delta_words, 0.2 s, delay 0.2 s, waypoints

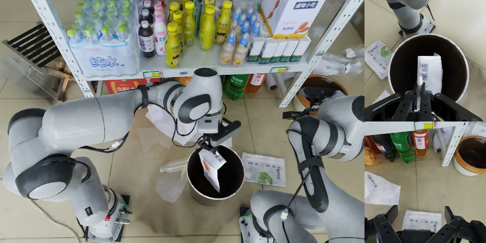R 479 740 479, 5 87 49, 100 -1 -9, 90. L 144 796 358, 19 93 -30, -83 -1 -56, 9. Camera 1138, 2 85 52, 100 -2 0

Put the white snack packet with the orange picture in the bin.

L right 7 down 128 near 22 tipaway 9 tipleft 5 close 8
